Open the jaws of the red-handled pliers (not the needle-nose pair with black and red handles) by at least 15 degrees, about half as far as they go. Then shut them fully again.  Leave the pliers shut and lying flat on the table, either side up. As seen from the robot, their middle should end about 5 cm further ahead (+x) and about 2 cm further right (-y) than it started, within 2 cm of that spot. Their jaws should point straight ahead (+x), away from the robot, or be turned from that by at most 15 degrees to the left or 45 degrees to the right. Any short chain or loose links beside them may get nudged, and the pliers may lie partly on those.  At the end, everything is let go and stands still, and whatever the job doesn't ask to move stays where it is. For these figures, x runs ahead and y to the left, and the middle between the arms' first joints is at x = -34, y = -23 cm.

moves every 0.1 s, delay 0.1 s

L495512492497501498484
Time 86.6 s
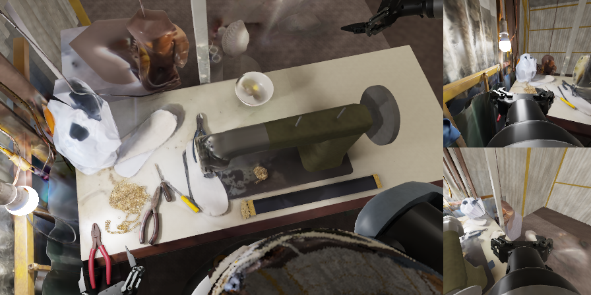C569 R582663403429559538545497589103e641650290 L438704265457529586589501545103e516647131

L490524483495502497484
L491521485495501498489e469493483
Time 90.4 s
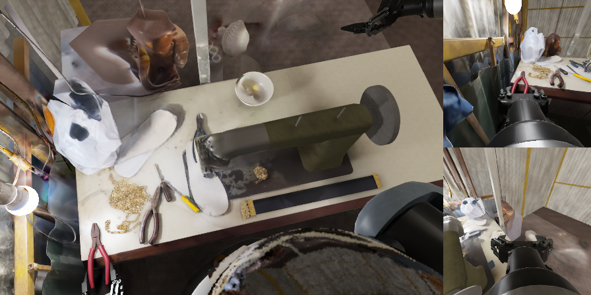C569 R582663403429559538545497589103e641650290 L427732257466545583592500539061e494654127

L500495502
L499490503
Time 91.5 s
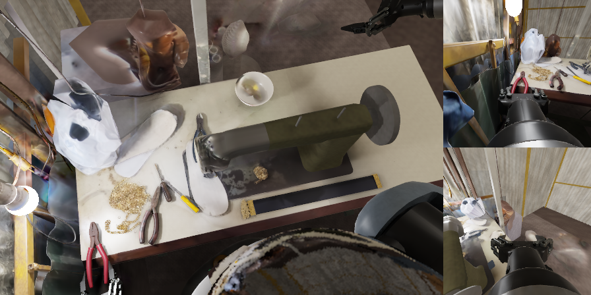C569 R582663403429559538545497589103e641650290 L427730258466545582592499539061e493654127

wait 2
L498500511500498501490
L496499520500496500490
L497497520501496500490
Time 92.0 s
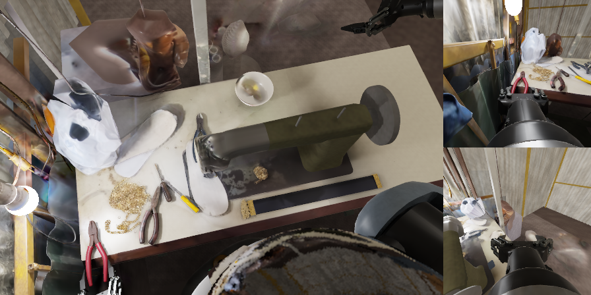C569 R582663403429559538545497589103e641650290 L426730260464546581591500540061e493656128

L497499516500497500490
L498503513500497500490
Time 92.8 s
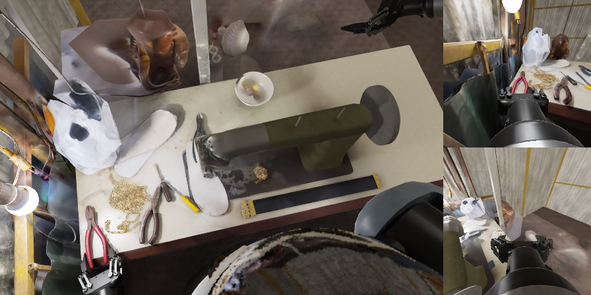C569 R582663403429559538545497589103e641650290 L424730270459545579589500546061e495665135

L500508502
L500507501e494502500
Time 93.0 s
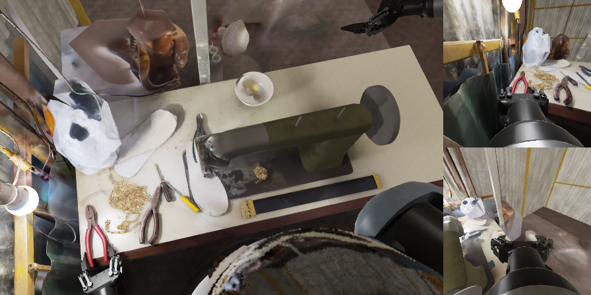C569 R582663403429559538545497589103e641650290 L424731270459545579589499546061e495665135

L499504500e495500499
L500503499
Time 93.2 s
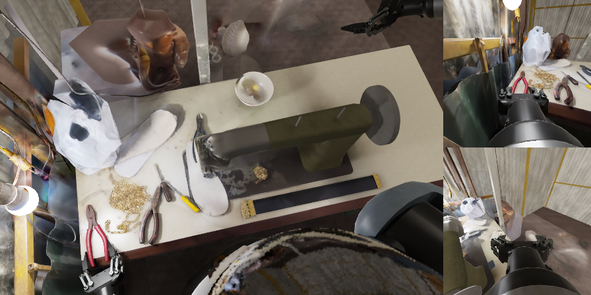C569 R582663403429559538545497589103e641650290 L424732270459545579588499547061e494666135

L500502499
L500502500
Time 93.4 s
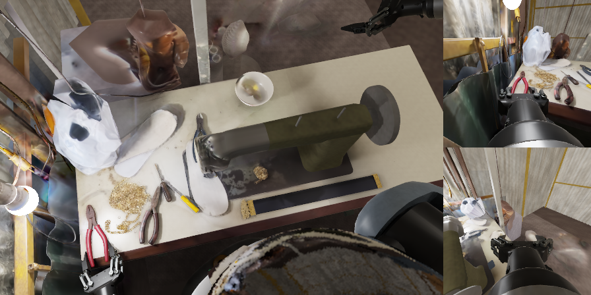C569 R582663403429559538545497589103e641650290 L424732271459545579589499547061e493666135

L500502500
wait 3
L501501499499499500514
L501501499499499500510
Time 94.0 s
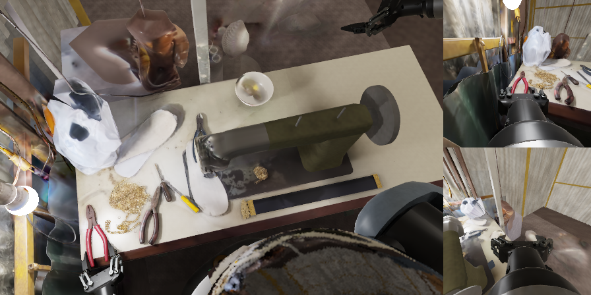C569 R582663403429559538545497589103e641650290 L424732270458545579588500547062e494666135

L501501500500500500508
hold
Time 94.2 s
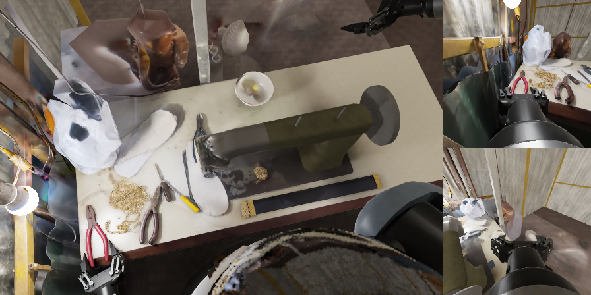C569 R582663403429559538545497589103e641650290 L424732270458545579588500547069e494666135

hold
hold
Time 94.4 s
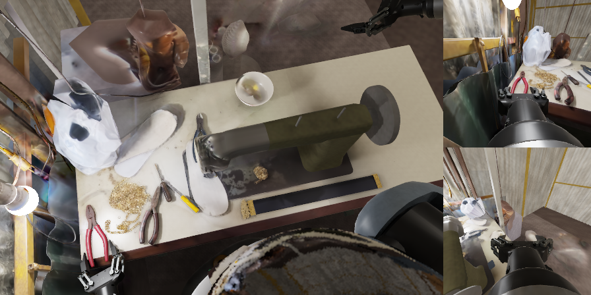C569 R582663403429559538545497589103e641650290 L424732271458545579588500547070e494666135

hold
L501492497
L503484494
L502483495501505500460
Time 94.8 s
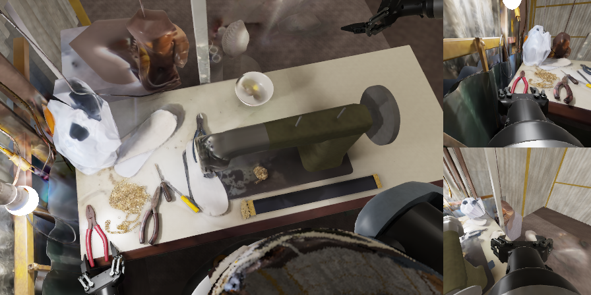C569 R582663403429559538545497589103e641650290 L425731269458546579588500547070e494665134

L501490495501511500460
L498496495500509501460
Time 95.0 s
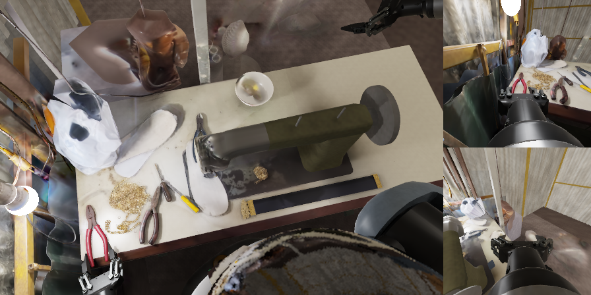C569 R582663403429559538545497589103e641650290 L426728269463545581591499542050e492662132

L499500495499505501460
L502499496500505500470
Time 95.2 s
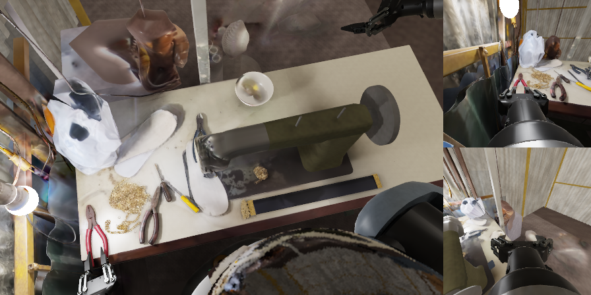C569 R582663403429559538545497589103e641650290 L425727268467545583593500537022e488660130

L500499497500503500486
L498501498
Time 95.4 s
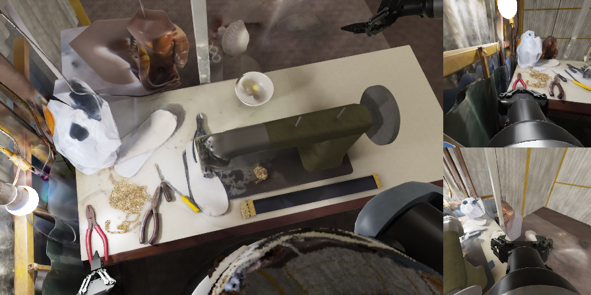C569 R582663403429559538545497589103e641650290 L426727267470545584594500534000e487659129

hold
hold
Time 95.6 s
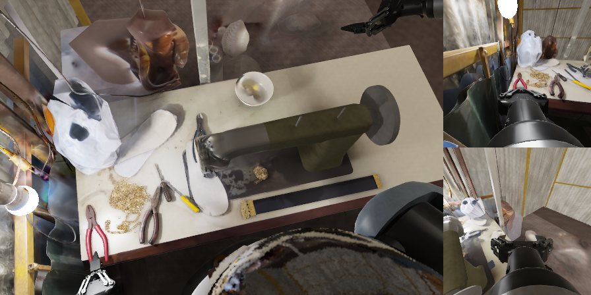C569 R582663403429559538545497589103e641650290 L426727267470545584594500534000e486658129

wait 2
L499501503
L497502505
L497503505
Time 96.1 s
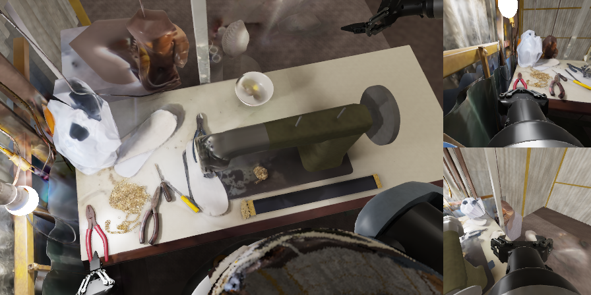C569 R582663403429559538545497589103e641650290 L425727267470545584594500534000e486659130

L498504504
L498506504
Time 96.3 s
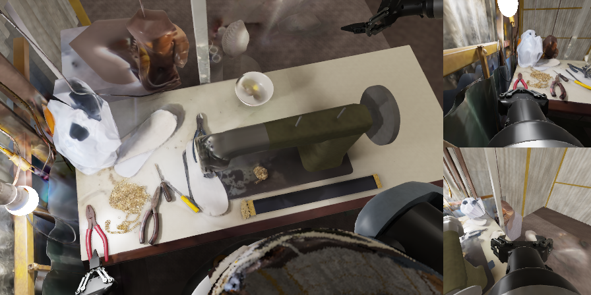C569 R582663403429559538545497589103e641650290 L425728268470545584594499534000e486660130

L498506504
L498505503
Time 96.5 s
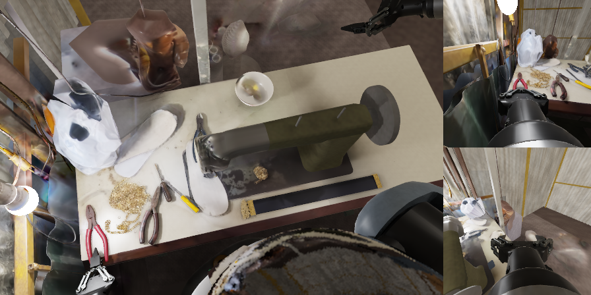C569 R582663403429559538545497589103e641650290 L424729269470545584594499534000e485661131

L498505502
L498507502
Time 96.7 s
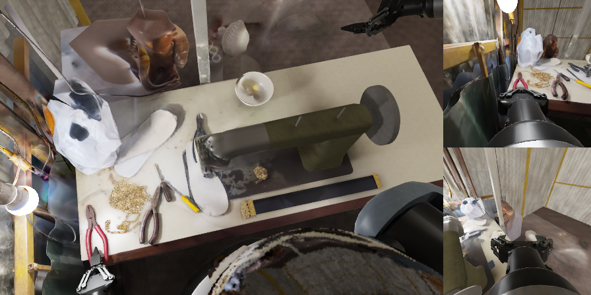C569 R582663403429559538545497589103e641650290 L424730270470545584594499533000e485662132

L499505502
L499504501
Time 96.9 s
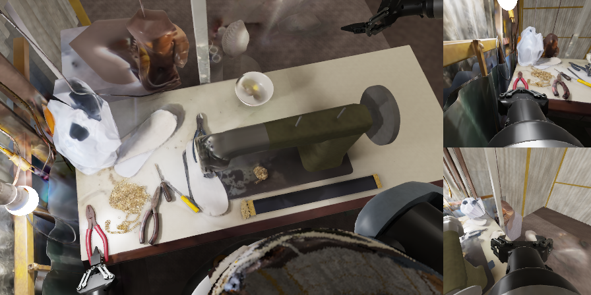C569 R582663403429559538545497589103e641650290 L424731270470545584594499533000e484663132

L499504502
L499505502
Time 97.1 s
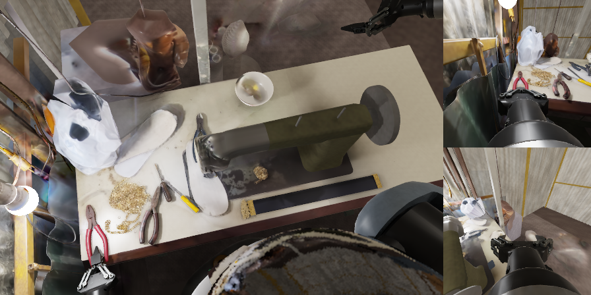C569 R582663403429559538545497589103e641650290 L424732271470545584594500533000e484664133

L499504502
L499505501
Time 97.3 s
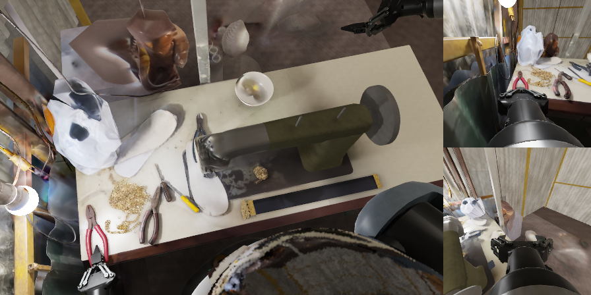C569 R582663403429559538545497589103e641650290 L424732271470545584594500533000e484664133

L500500500
L500500500500500500500
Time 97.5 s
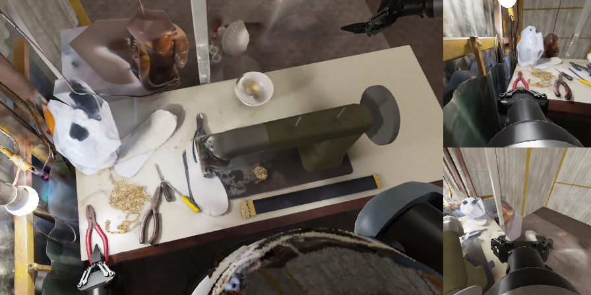C569 R582663403429559538545497589103e641650290 L423732272470544585594500533000e484665133

hold
hold
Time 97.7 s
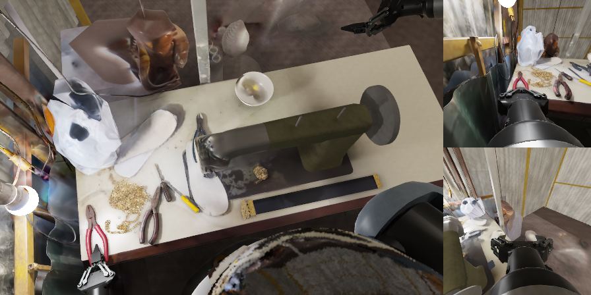C569 R582663403429559538545497589103e641650290 L423732272470545584594500533000e484665133

L500499500500500500522
L500498500500500500522
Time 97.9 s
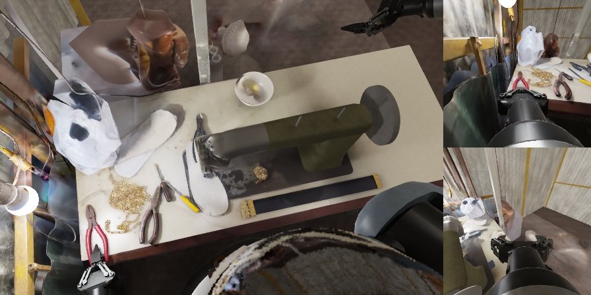C569 R582663403429559538545497589103e641650290 L423732272470544584594500533002e484665133

L500498500500500500539
L500499500500500500527
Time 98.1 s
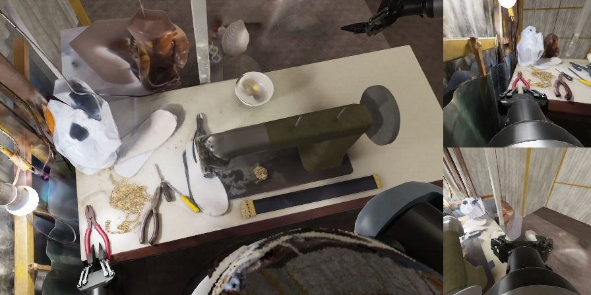C569 R582663403429559538545497589103e641650290 L423732272470544585594500533021e484665133

L500499500500500500516
hold
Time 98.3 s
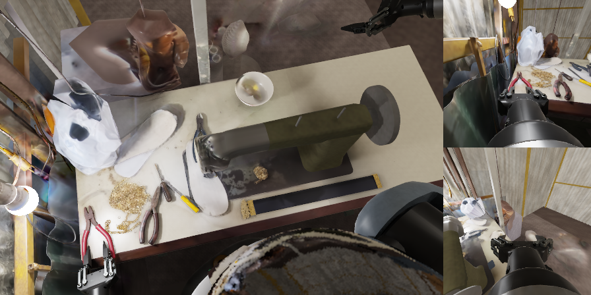C569 R582663403429559538545497589103e641650290 L423732272470545584594500533040e484665133

hold
hold
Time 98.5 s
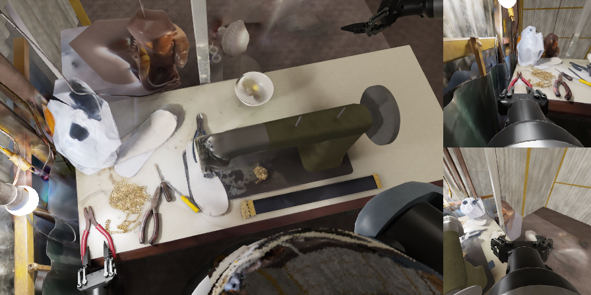C569 R582663403429559538545497589103e641650290 L423732272470545584594500533042e484664133

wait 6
L501493497
L502486494
L503487495500500500540
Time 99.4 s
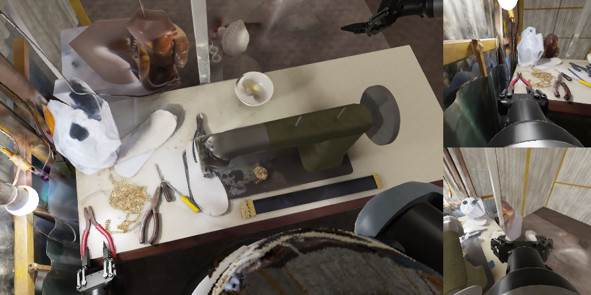C569 R582663403429559538545497589103e641650290 L424730271470545584594500534042e484663132

L503491497500500500540
L501496498500500500540
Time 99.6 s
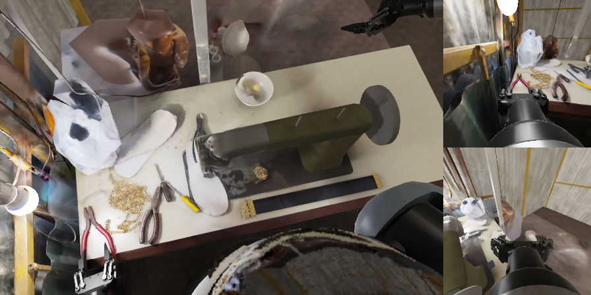C569 R582663403429559538545497589103e641650290 L424728270470545584594500533062e485661131

L500499499500500500531
L500500500500500500519
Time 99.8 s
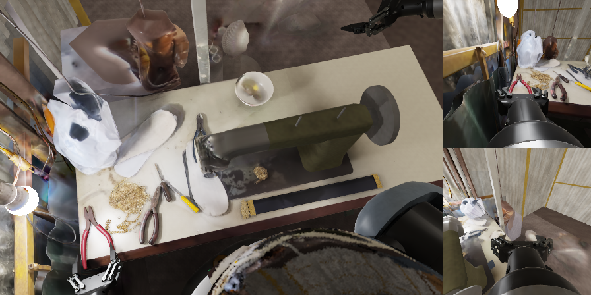C569 R582663403429559538545497589103e641650290 L424727270470545584594500534088e485661131

L500500500500500500509
hold
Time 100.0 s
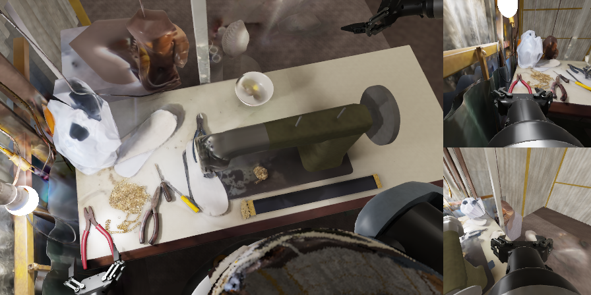C569 R582663403429559538545497589103e641650290 L424727270470545584594500534101e485661131

hold
hold
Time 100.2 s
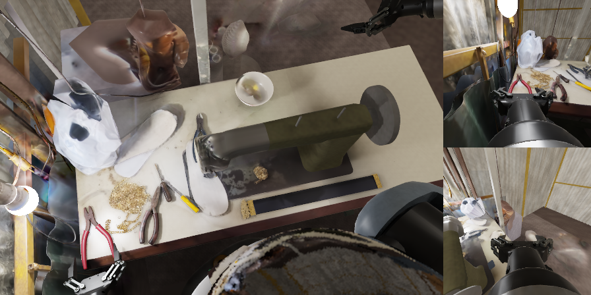C569 R582663403429559538545497589103e641650290 L424727270470545584594500534102e485661131

L499503503
L498506505
L498508505
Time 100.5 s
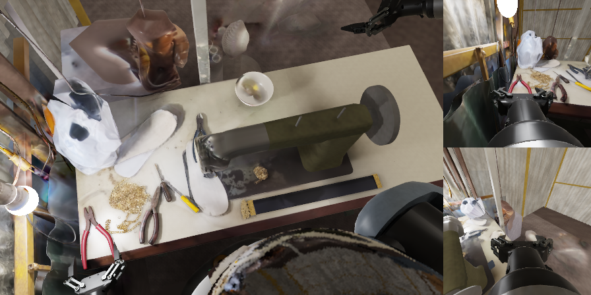C569 R582663403429559538545497589103e641650290 L424727271470544585594499533102e485662131

L498507502
L498507501
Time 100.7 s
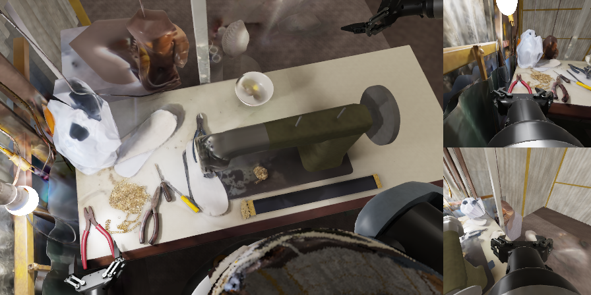C569 R582663403429559538545497589103e641650290 L424728272470544585594499533102e484663132

L499508501
L499509501
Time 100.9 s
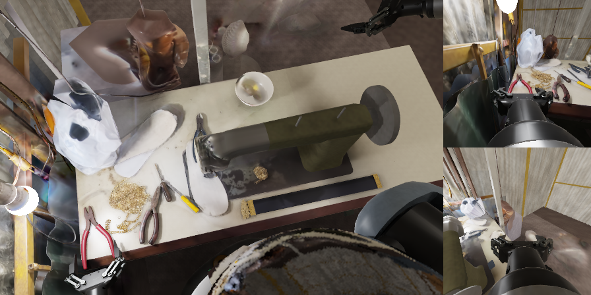C569 R582663403429559538545497589103e641650290 L424729272470545585594500533102e484663133

L499508500
L499505500500500500460
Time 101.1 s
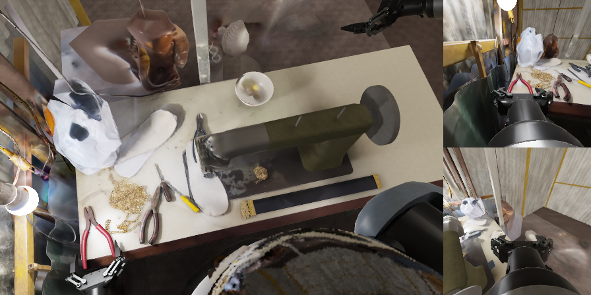C569 R582663403429559538545497589103e641650290 L424731272470545585594500533102e484664133

L500502500500500500460
L500501500500500500460
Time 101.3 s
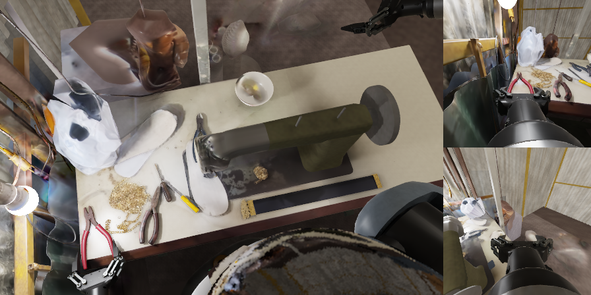C569 R582663403429559538545497589103e641650290 L423731272470544585594500533083e484664133

L500501500500500500469
L500501500500500500481
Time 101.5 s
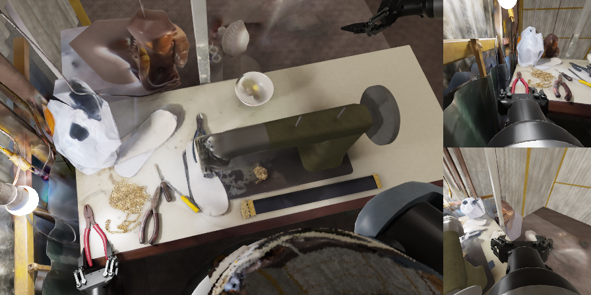C569 R582663403429559538545497589103e641650290 L423731272470544585594500533059e483664133

L500501500500500500486
L500501500500500500486
